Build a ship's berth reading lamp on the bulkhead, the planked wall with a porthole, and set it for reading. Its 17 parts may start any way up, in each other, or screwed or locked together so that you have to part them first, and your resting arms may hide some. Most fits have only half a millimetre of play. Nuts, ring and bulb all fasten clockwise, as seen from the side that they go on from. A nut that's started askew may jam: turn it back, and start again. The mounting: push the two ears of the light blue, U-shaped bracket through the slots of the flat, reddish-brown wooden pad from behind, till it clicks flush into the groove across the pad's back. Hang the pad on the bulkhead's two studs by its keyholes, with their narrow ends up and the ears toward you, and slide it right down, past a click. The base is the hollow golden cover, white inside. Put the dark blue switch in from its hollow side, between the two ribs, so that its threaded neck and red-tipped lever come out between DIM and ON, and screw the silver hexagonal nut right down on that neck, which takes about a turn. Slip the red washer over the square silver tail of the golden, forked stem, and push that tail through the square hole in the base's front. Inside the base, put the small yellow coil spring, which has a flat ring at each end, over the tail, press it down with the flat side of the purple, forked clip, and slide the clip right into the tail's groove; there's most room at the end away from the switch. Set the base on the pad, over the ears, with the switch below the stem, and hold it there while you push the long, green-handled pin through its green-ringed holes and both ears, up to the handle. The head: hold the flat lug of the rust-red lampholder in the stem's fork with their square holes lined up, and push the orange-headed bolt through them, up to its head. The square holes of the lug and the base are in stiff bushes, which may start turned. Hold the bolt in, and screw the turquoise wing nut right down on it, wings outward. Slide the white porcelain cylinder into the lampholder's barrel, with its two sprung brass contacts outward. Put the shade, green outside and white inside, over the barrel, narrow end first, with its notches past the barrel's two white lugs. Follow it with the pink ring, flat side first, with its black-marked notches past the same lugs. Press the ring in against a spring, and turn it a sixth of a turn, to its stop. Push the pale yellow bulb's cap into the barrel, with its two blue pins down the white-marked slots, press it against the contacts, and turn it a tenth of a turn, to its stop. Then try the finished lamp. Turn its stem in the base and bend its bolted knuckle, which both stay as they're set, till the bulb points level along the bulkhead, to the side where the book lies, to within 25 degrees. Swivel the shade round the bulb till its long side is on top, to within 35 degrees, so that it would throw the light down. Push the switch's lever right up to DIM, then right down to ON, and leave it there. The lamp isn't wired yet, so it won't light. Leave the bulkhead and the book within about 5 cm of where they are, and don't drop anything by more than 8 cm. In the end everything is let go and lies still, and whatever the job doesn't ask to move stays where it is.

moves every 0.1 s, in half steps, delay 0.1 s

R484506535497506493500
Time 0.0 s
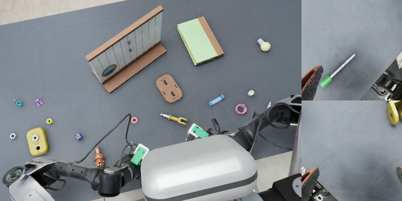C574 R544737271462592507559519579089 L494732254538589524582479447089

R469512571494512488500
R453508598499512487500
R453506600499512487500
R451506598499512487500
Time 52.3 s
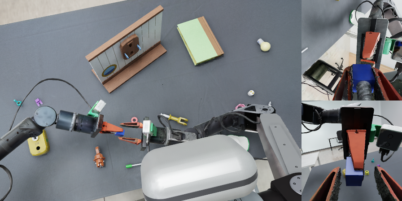C574 R475702279402485511508515599037 L476702279591540487541410512021

R500500500500500500463
R500502502500500500478
R501500504500500500484
R501502504500500498484
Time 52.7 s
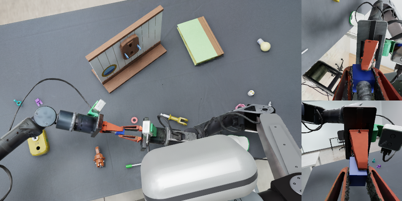C574 R475702279402485510507515599017 L476702279591540488541410512021

R501502504502502498484
R500500502
hold
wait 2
L500502498498500500514
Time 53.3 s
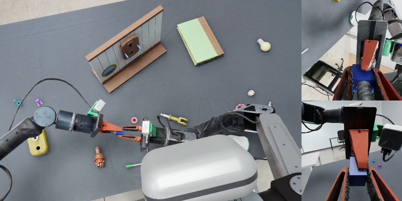C574 R475701278402485510507515599017 L475702279591540488541410512021

L500502498498500500514
L500502500500500500510
R500498492 L501500506
R499498494 L501500504
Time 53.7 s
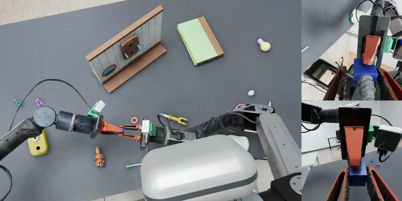C574 R475702279402485511509514599017 L475702278591540486542410513033

R501498496
hold
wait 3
L459482509
L418464516
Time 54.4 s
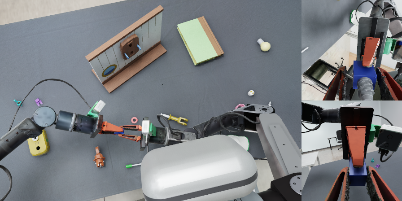C574 R475702279402485511509514599017 L475702277591538484541410513033

L392460525503494507500
L386462523504492511500
L390490508505492524540
L390516496504490536540
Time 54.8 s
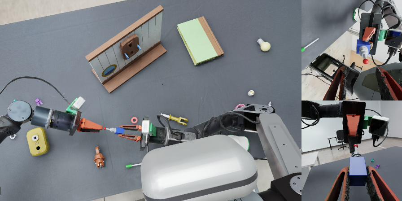C574 R475702279402485511509514599017 L457697280589544485546412513041

L392532488503488542540
L392536488503488542522
L394542486502488546509
L396546487501486549500
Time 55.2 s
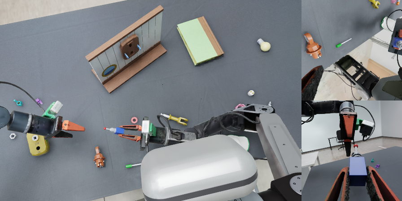C574 R475702279402485511509514599017 L434705277570571492571432517089

L403552486501488548500
L406554483501490541500
L410558482501490539500
L410562480501490539500
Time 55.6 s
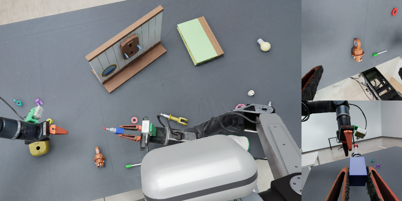C574 R475702279402485511509514599017 L414716276544590499588457522089

L415566479499490539500
L416568481500490537500
L418570481500490535500
L417574479498490534500
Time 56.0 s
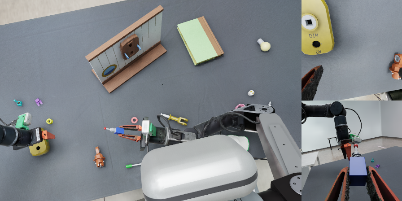C574 R475702279402485511509514599017 L398728273521598501594480527089

L422578480496490534500
L430582484497492532500
L461552489498496518500
L495522495
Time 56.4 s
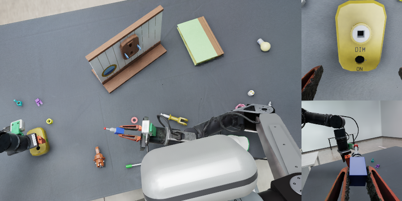C574 R475702279402485511509514599017 L383743270496600501595503532089

L502504500
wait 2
L509516498499498496500
L516530493497494493500
L510524492497496495500
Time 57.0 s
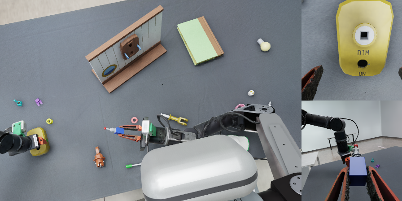C574 R475702279402485511509514599017 L384746270499600501594501534089

L503524497
L498526500
L500526498
L500516498
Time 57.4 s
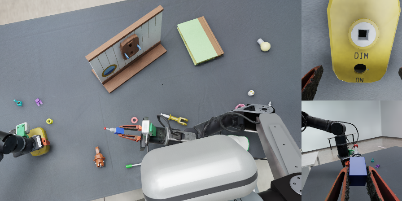C574 R475702279402485511509514599017 L385750269500600500594500535089

L498512500
L498514500
L498516500
L498518500
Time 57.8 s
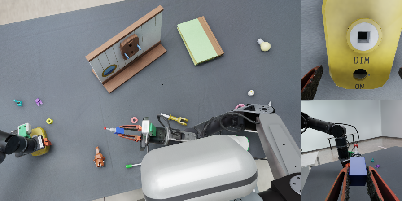C574 R475702279402485511509514599017 L385753269500600500594500535089

L498518500
L498512500
L498506500
hold
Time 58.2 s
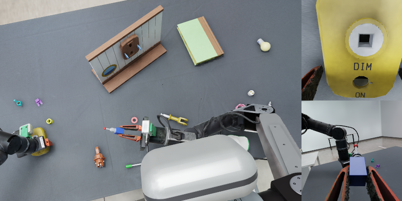C574 R475702279402485511509514599017 L385755269500600500594500535089

hold
hold
L498500500498500500463
L500500500498500500463
L500500502500500500477
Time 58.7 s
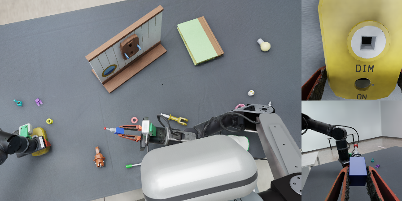C574 R475702279402485511509514599017 L385755269500600500594500535072

L502500502500500500482
L502500500500500500481
L502500500500500500481
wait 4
R496534520484494482490
R493570539469488466490 L502500502
R498574555466492461490
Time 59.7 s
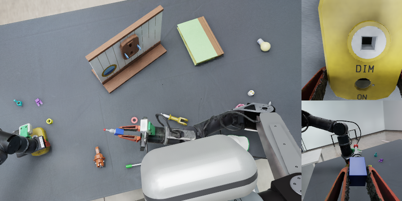C574 R474708280400497506505526596017 L385755269500600500594500535072

R503568558463496463490
R506556546460496466490
R509552543458498468490
R512544538455500471490
